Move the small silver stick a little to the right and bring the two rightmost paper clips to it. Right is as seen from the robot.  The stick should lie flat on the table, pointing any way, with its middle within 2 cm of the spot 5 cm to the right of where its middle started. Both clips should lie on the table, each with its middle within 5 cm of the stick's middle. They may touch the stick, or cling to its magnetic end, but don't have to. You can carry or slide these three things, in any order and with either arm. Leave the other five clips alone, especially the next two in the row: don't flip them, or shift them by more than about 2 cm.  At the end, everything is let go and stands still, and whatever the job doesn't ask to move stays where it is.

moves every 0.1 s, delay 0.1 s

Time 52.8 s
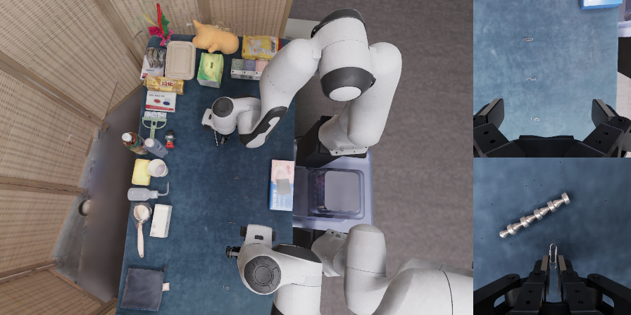C579 R487800333500600499528501596007e559650343 L510727221497600499599503487085e629644208

R496503500
hold
hold
R501497501
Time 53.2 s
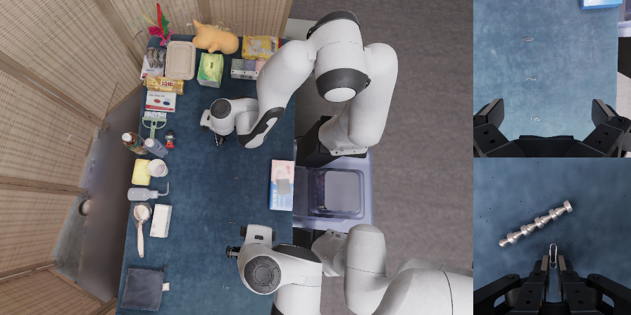C579 R485802333500600500528500596007e557652343 L510727221497600499599503487085e629644208

R502497501
R502497501
R502497501
R502497501
R502497501
R502497501
R502497501
R502493501500499500514
R502488501500499500510
R502478501500499500510
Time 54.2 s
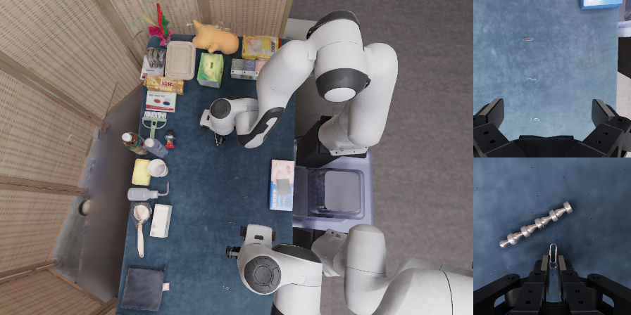C579 R485802333500600500528500596012e558652343 L510727221497600499599503487085e629644208

R504470500
R520473499
R535478497
R550493496
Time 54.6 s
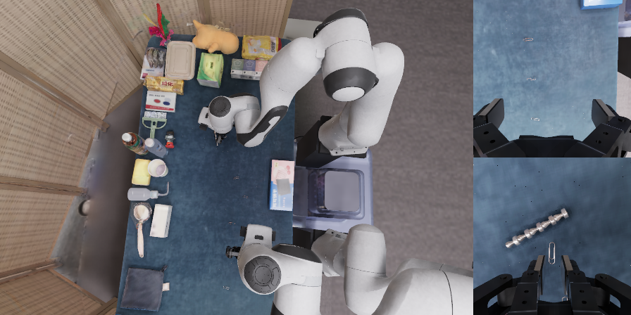C579 R485795334498600501528499596017e563648342 L510727221497600499599503487085e629644208

R558505495498498498500
R549513495498498499510
R538516496498498500510
R523514498498498500509
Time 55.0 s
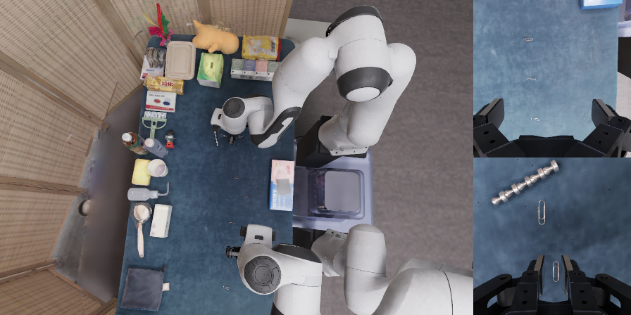C579 R497797333500600501527499596022e568645341 L510727221497600499599503487085e629644208

R512511500
R505509501
R502508501
R502508500
